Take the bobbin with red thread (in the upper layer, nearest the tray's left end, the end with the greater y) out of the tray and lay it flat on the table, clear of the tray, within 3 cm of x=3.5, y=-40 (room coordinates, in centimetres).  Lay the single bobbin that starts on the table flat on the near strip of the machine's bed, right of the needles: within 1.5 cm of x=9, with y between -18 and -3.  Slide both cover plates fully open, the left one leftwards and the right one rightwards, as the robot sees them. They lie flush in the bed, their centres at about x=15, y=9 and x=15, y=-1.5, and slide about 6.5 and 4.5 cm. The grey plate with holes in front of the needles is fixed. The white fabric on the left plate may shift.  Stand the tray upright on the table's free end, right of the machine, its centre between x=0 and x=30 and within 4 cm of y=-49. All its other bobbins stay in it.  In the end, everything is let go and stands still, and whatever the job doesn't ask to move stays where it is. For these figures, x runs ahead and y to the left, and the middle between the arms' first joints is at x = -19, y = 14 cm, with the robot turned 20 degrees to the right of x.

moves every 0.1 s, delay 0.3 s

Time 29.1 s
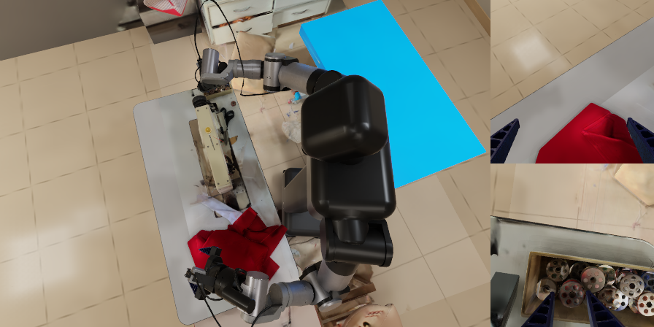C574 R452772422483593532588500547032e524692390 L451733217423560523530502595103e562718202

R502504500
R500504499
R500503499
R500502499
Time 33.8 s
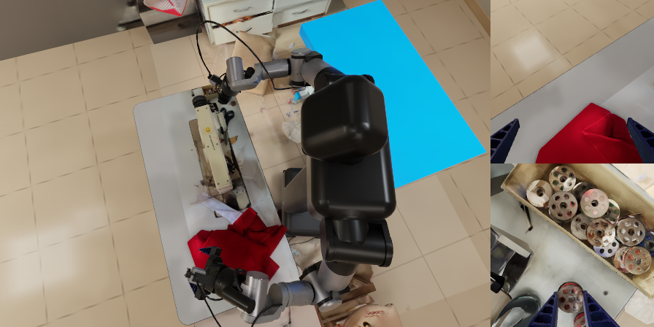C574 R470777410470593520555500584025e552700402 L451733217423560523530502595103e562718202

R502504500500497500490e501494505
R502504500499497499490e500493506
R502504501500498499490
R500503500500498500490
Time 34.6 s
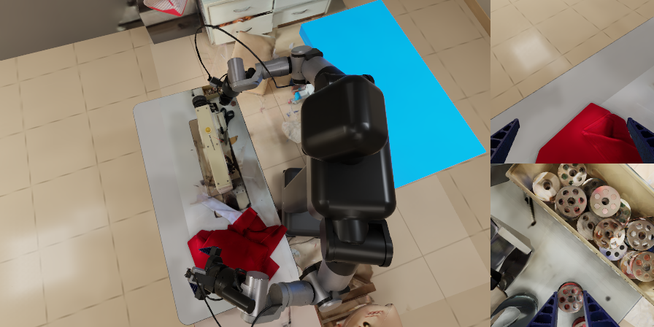C574 R471779410468593517548500588025e553699403 L451733217423560523530502595103e562718202

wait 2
R501500500500500500514
R501500500500499500511
R500500500500499500509
hold
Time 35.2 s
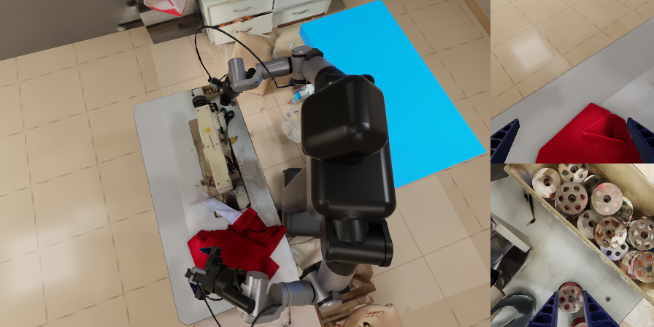C574 R471780410468593517547500588026e553699403 L451733217423560523530502595103e562718202

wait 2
R499494500
R499488500
R499485500
R499489499
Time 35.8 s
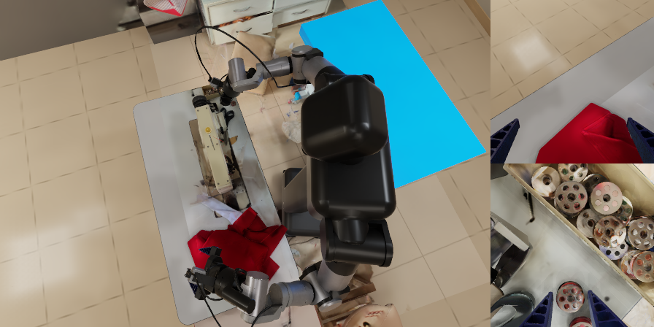C574 R471780410468593517546500589035e553698404 L451733217423560523530502595103e562718202

R503490499502497505500
R507489499503494511500e532490512
R509492500503494509500e530491510
R511495499503493509500
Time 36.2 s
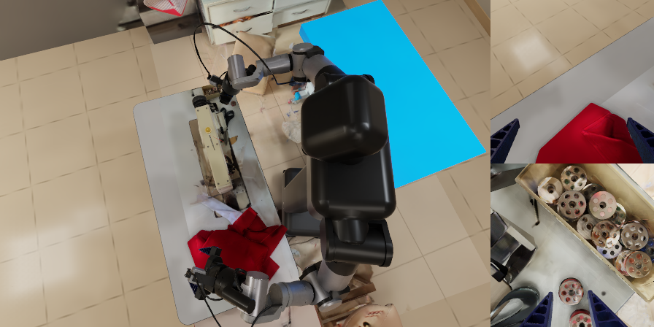C574 R471775410466593517545500589035e555696405 L451733217423560523530502595103e562718202

R510495498504493511500
R514497498503494508500
R512498497502494508500
R510498499503494509500e530503494
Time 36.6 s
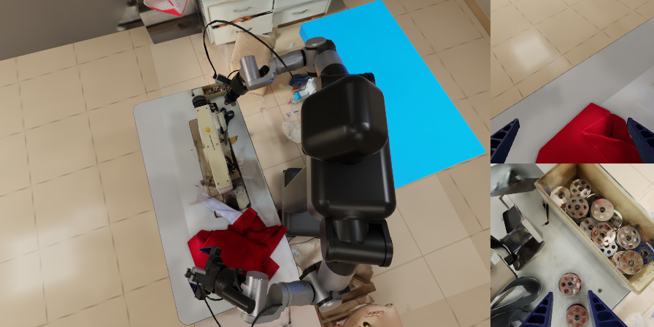C574 R474772410451586517537503593035e567694409 L451733217423560523530502595103e562718202

R511500498503495508500e528505492
R509499498502496506500
R508500498502496506500
R507500499502497506500
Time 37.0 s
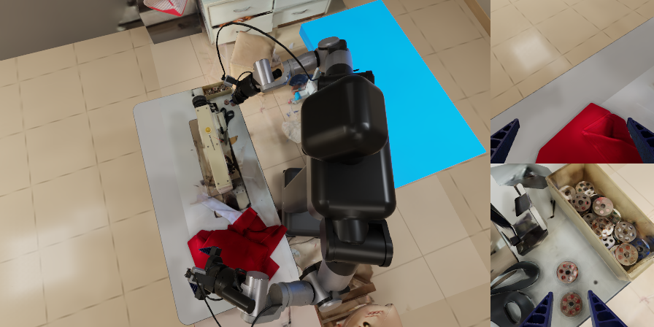C574 R478771409439578515528503596035e580693408 L451733217423560523530502595103e562718202

R508501499501497505500
R506499499502497505500
R506500500502497504500
R505500499501497503500
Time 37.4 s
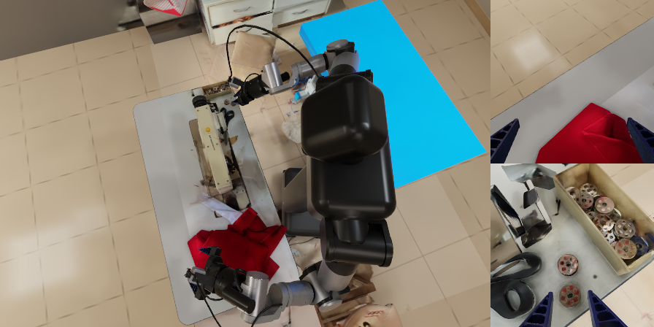C574 R481771408431572514522503597035e588694406 L451733217423560523530502595103e562718202

R504500500501499503500
R504501500501499503500
R504501500501498502500
R504500501502498502500
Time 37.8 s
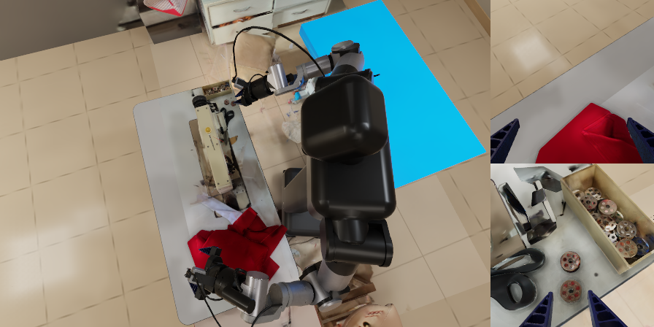C574 R483770408427567512518502598035e593693404 L451733217423560523530502595103e562718202

R504500501502498503500e509504492
R504501500501499503500
R504501501500499502500
R504500501501498503500
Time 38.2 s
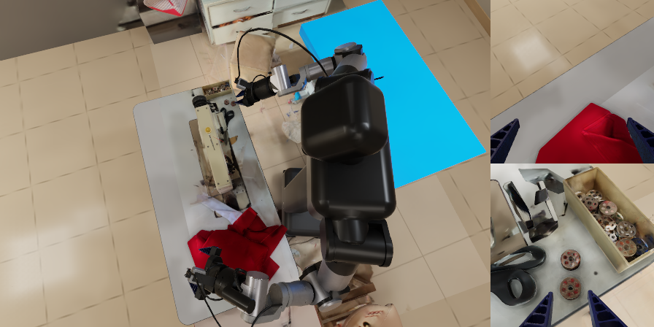C574 R484770407424564511515501599035e595694402 L451733217423560523530502595103e562718202

R504501501501499503500e508503493
R505502500501499502500
R504500500501499502500
R504501501501498502500
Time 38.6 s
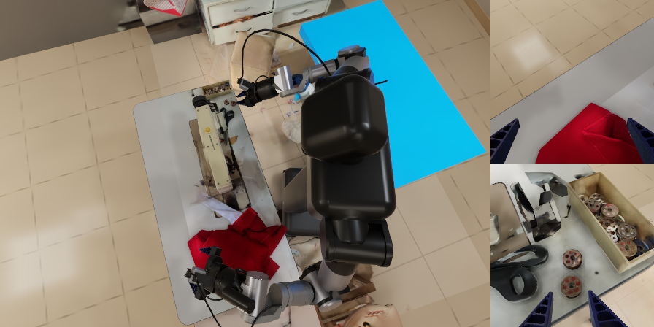C574 R485770407421560510513501599035e598694400 L451733217423560523530502595103e562718202

R503501501
R502502501e503503495
Re502504495
hold
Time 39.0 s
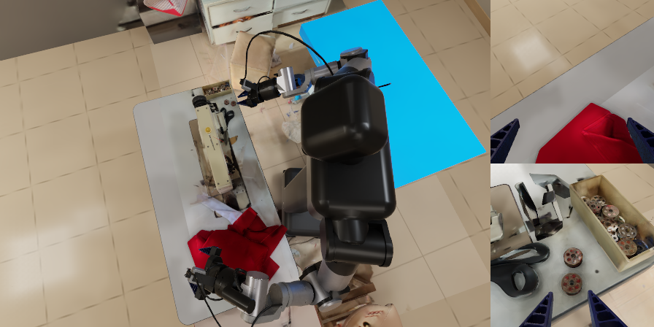C574 R486770407419557509511500599035e601695398 L451733217423560523530502595103e562718202

hold
hold
hold
R498504500
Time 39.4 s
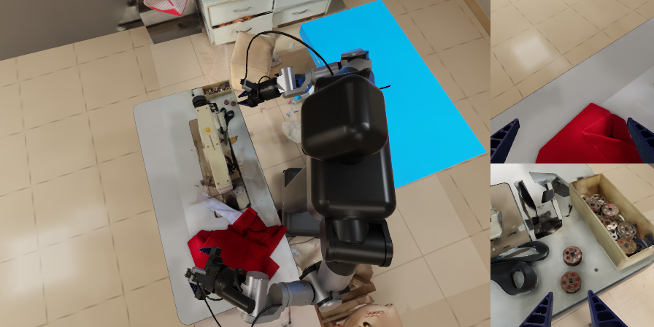C574 R487770407419557508511500599035e601696398 L451733217423560523530502595103e562718202

R495507501
R494508500
R494507500
R494507500
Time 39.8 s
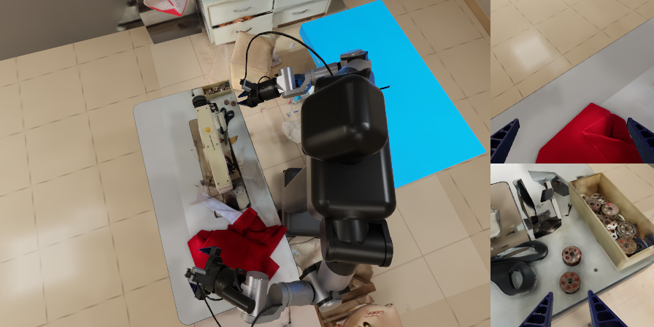C574 R486772407419558509511500599035e600696398 L451733217423560523530502595103e562718202

R495506500
R496505499
R496504500
R496504500
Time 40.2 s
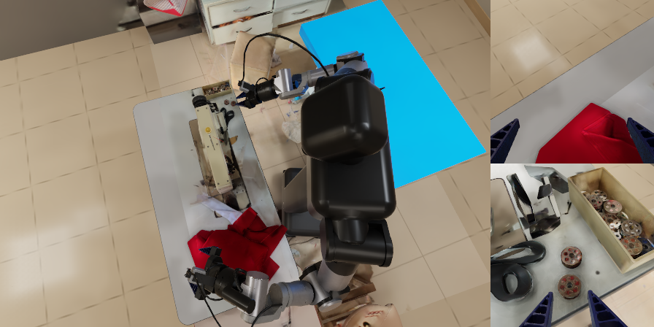C574 R484775408419558509511500599035e598699397 L451733217423560523530502595103e562718202

R497504500e498506496
R497504499e499506495
R497502500
R497502501
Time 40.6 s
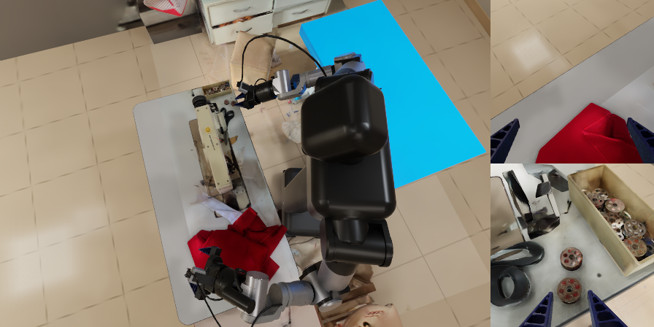C574 R482777408419558508510500599035e596700397 L451733217423560523530502595103e562718202

R498503500
R498503499
R497502499
R497502500
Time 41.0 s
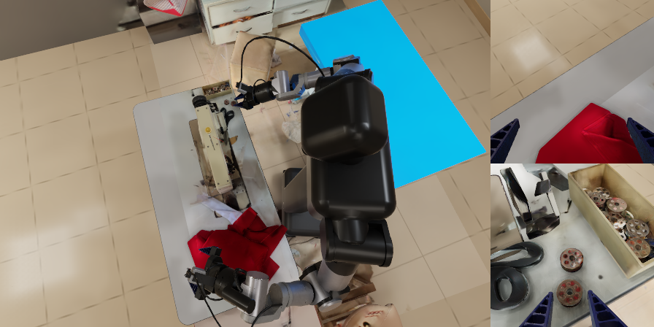C574 R481778408419558509511500599035e595702396 L451733217423560523530502595103e562718202

R498502499
R498503499
R498503499
R497502500
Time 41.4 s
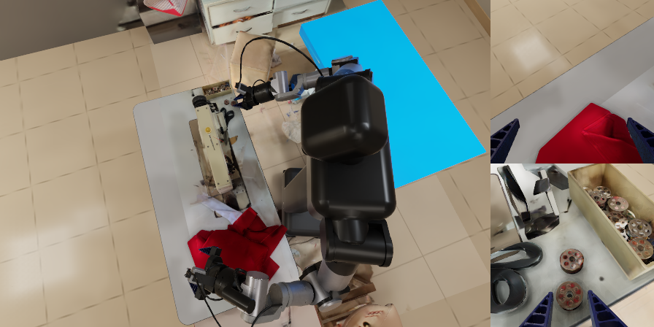C574 R481779408419558509511500599035e594702396 L451733217423560523530502595103e562718202

R497502500
R498501499
hold
hold
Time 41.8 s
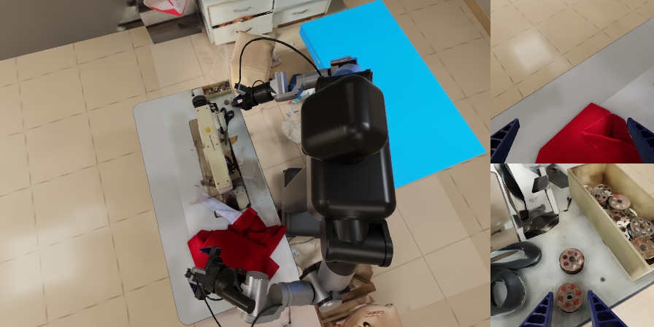C574 R480780408419558509511500599035e593703396 L451733217423560523530502595103e562718202

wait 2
R500500499500500501465
R500500499500500501465
R501500501500500500475
R501500501500500500476
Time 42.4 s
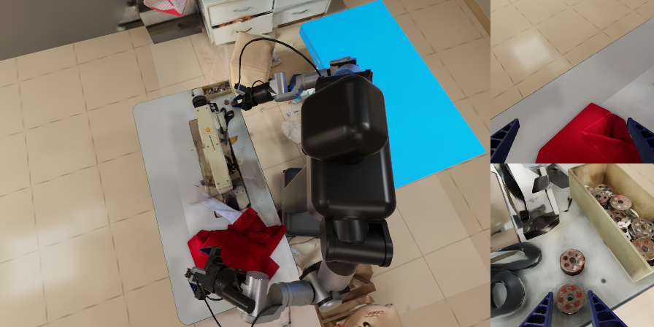C574 R479780408419558509510500599030e593703396 L451733217423560523530502595103e562718202

R500500501500500500476
R500494500
R500488500
R499485500
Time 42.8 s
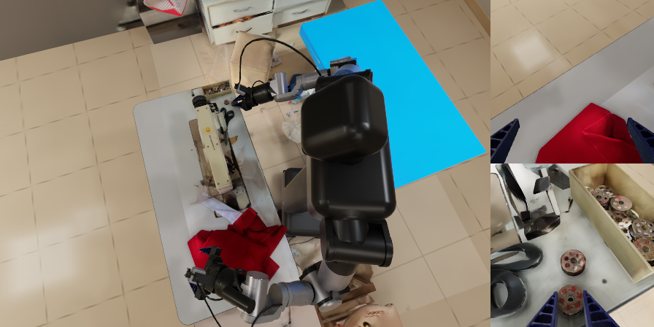C574 R480780408418557508510500599025e593703396 L451733217423560523530502595103e562718202

R501489494
R503492489500498500490
R503494486500497500490
R503495486500496500490
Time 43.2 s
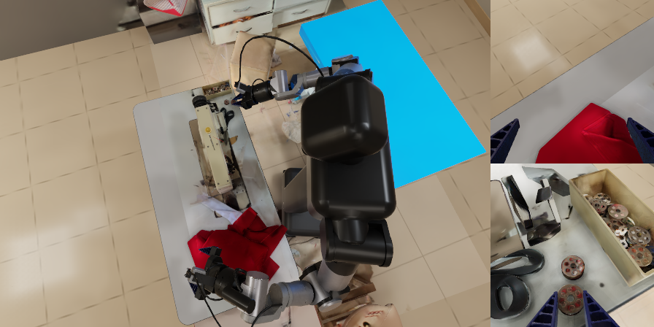C574 R480776408418557508510500599025e594702397 L451733217423560523530502595103e562718202

R504495486500496500490
R503495486500497500490
R503494485500497500490
R503496488
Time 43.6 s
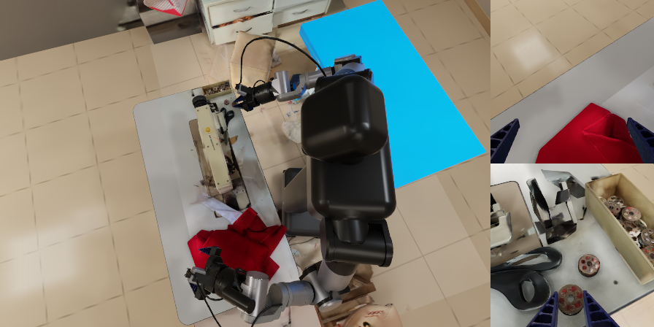C574 R481774402418557505506500600025e597701396 L451733217423560523530502595103e562718202

R502498489500497500490
R500498487500497500490
R499498485500497500490
R500499484500496500490
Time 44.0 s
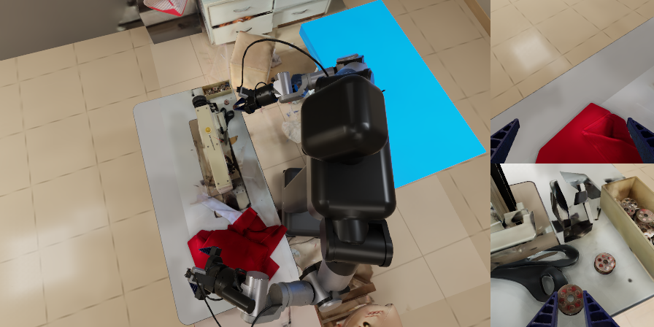C574 R482772397418557502503500600025e599700396 L451733217423560523530502595103e562718202

R500499484500496500490
R500498484500497500490e502504495
R500498484500497500490
R500498485500497500490
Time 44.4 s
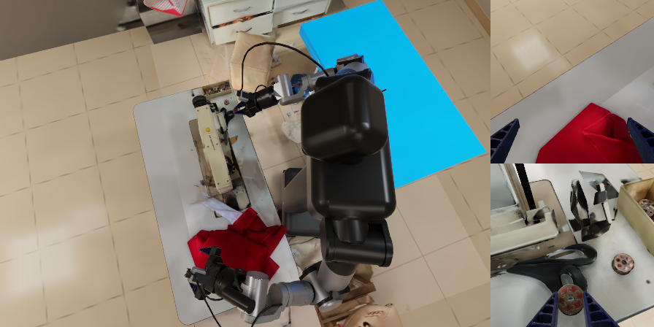C574 R483772392418558498498500600025e599700396 L451733217423560523530502595103e562718202

R500499491
R499499490500498500490
R499499487
R499499484500497501490
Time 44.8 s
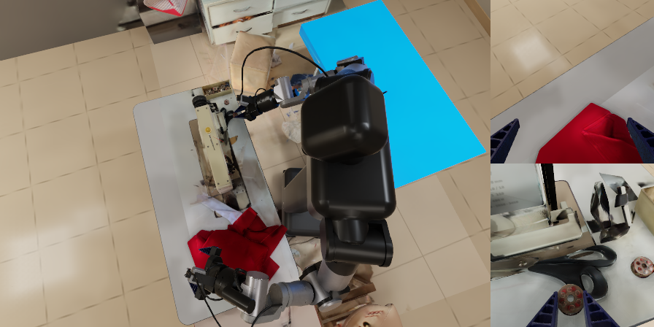C574 R483771386418558495494500600025e599701394 L451733217423560523530502595103e562718202

R499499484500496501490
R498498484500497500490
R498497484500497500490
R498498484500497501490
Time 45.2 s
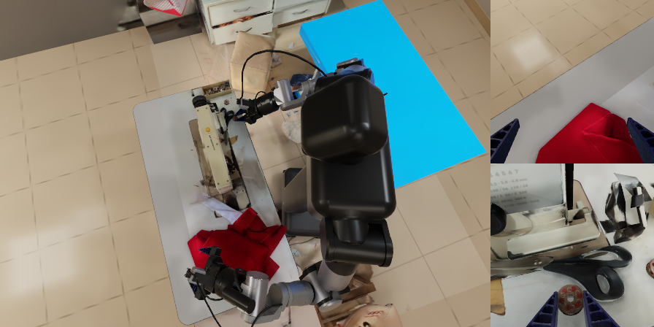C574 R483772381419558493491500600025e600702393 L451733217423560523530502595103e562718202

R499499485500497500490
R499499490
R498499490500497500490
R498500487500497500490
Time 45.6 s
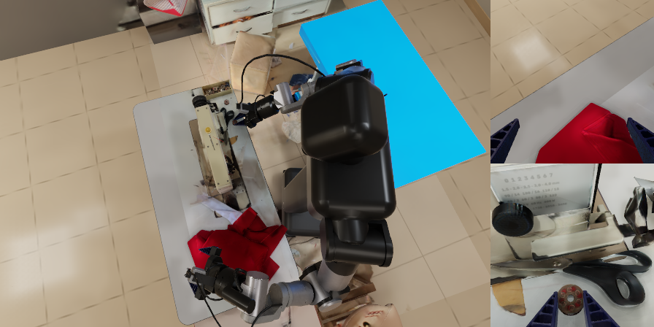C574 R483771375419557490487500599025e599703392 L451733217423560523530502595103e562718202

R498499485500497501490e500508491
R498499484500497501490e501508490
R498499485499498500490
R498499485500497500490
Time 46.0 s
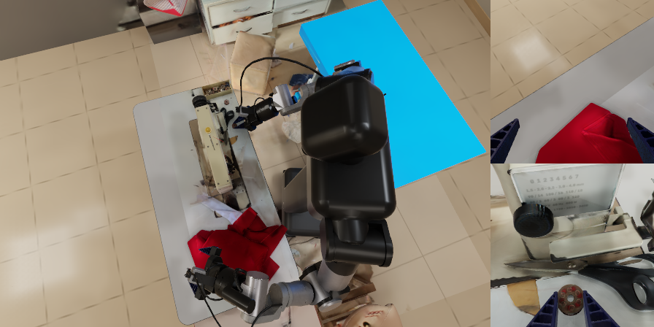C574 R482771370419558486483500599025e598704392 L451733217423560523530502595103e562718202

R498499485500496500490
R499500484500497500490
R499499490e500505493
R498499490500498500490
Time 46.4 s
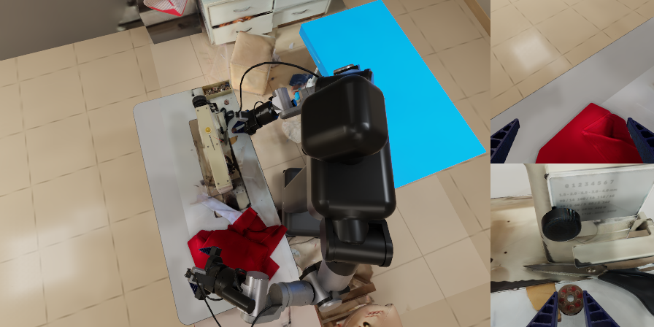C574 R482771364420557483480500598025e598707389 L451733217423560523530502595103e562718202

R497500488500497500490
R497500484500497500490
R498501485500497500490
R498500485500497501490
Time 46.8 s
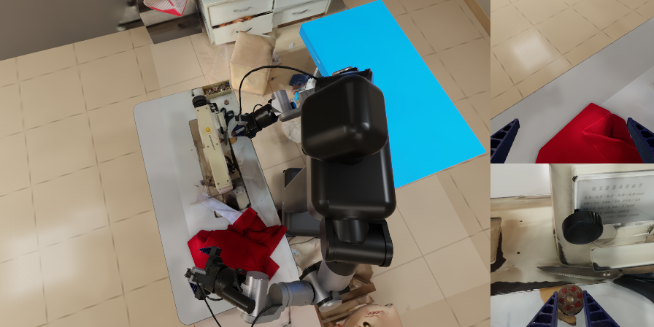C574 R481771360421558481476500597025e598708387 L451733217423560523530502595103e562718202

R497500485500497501490e498507491
R497501484500497500490
R498501486500497500490
R499500491
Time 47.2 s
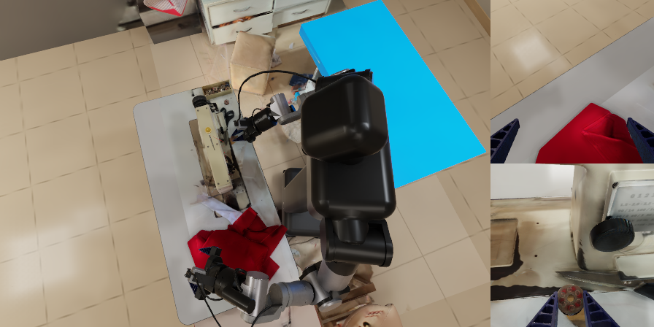C574 R481772354421557477472500596025e596710386 L451733217423560523530502595103e562718202

R497502492500498500490
R495503489500498500490
R495504487500497500490
R496504487500497500490
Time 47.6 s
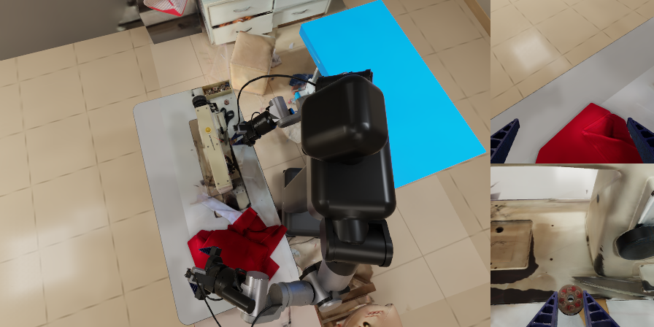C574 R480772349422557475469500595025e595712384 L451733217423560523530502595103e562718202

R496503489500497500490e495506493
R496502490e496506492
R496502493500499500490
R497502492
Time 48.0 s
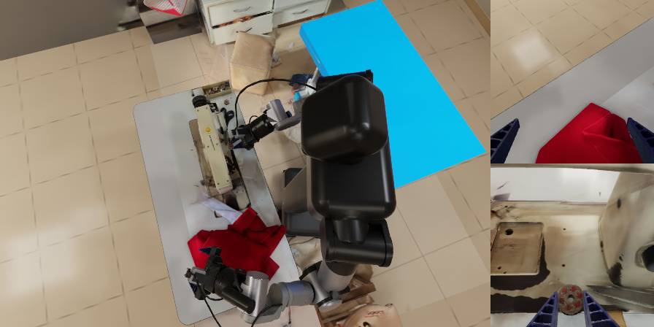C574 R478774344423557471465500594025e592714383 L451733217423560523530502595103e562718202

R498503493500498500490
R498502493
R498501494500498500490
R498501495
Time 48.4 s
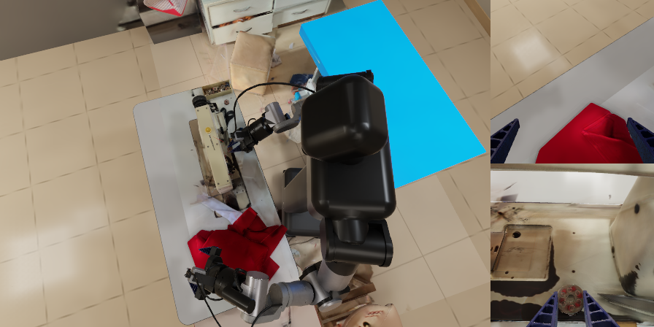C574 R477775340424557470463500593025e591716381 L451733217423560523530502595103e562718202

R499503498e500503495
R500504499e501503494
R500505501
R500504501
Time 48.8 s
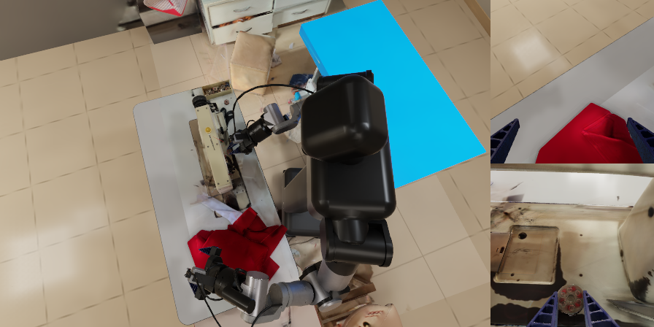C574 R476775338424557468461500592025e589716381 L451733217423560523530502595103e562718202

R500503500
R499502499
R499503499
R499503499
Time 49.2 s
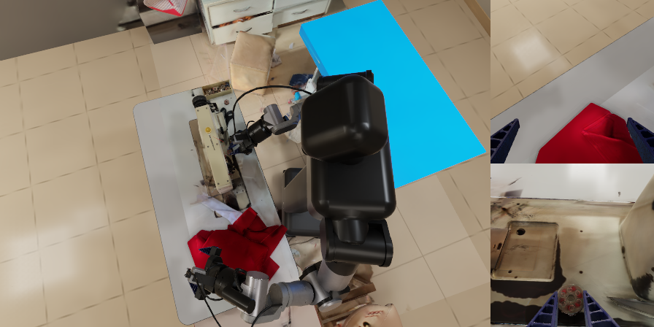C574 R476777339424557469461500592025e589717379 L451733217423560523530502595103e562718202

R500503499
R500502499
R499502499
R499503499
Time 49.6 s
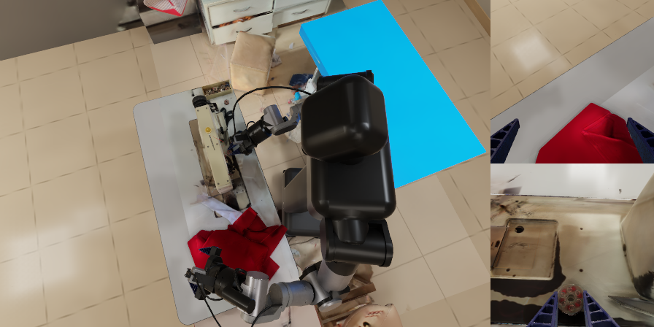C574 R476779339424557469461500592025e589717379 L451733217423560523530502595103e562718202

R499503499
R500502499
hold
hold
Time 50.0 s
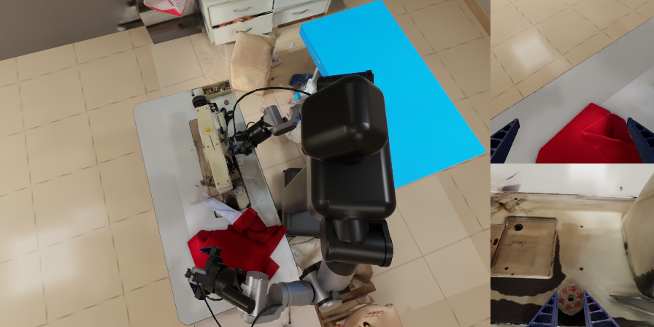C574 R476780339424557469461500592025e589717379 L451733217423560523530502595103e562718202

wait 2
R500500500500500500514
R500500500500500500513
R500500500500500500510
hold
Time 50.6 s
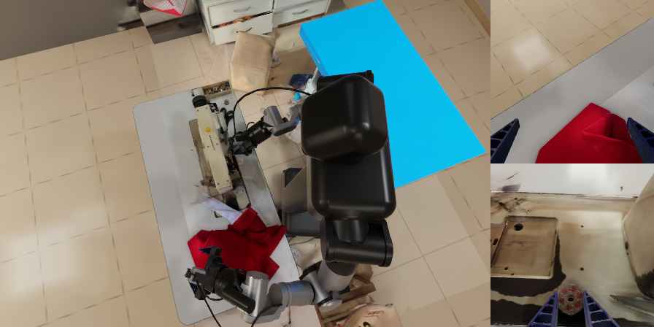C574 R476780338424557468461500592026e589718379 L451733217423560523530502595103e562718202

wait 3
R501494500
R502488500
R502485502
R502489503
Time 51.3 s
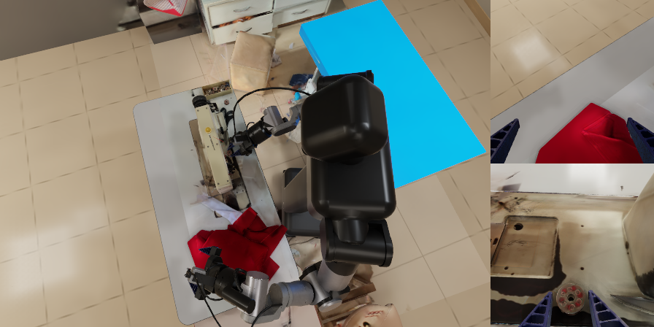C574 R476780338424557468461500592036e589717379 L451733217423560523530502595103e562718202

R501495502
hold
hold
hold
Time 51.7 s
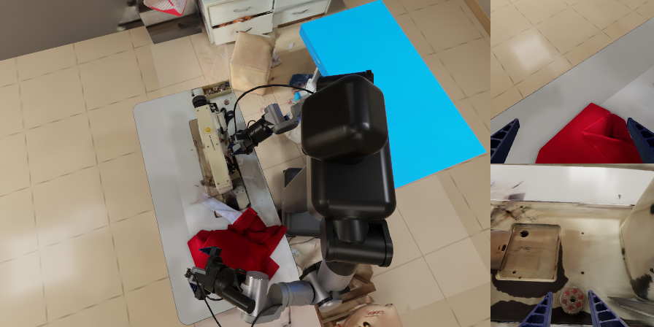C574 R477775338424557468461500592036e590717379 L451733217423560523530502595103e562718202

L501502503e500500500
L504509511501500497500e500501502
L509519522503499493500e500502504
L514525533504499491500e501503505
L519529542504499489500e502504507
